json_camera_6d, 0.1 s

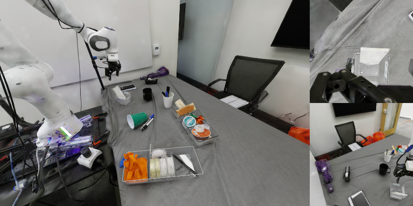R -338 -206 894, -18 74 64, 39 -55 74, 84. Camera 553, -6 -82 -57
{"arm": {"position": [-0.338, -0.206, 0.894], "rotation": [-0.902, -0.386, 0.193, 0.392, -0.546, 0.740], "gripper": 0.084}}

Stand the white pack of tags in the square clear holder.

{"arm": {"position": [-0.338, -0.207, 0.896], "rotation": [-0.902, -0.387, 0.191, 0.391, -0.545, 0.741], "gripper": 0.083}}
